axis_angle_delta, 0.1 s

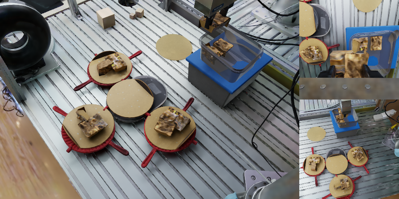R 460 -117 302, 0 0 -100, -1 -100 0, 49. Camera 141 399 729, 44 -39 -81, -65 -76 2

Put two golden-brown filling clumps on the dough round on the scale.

position: 0.2 0.1 -0.1; gripper: 1.0
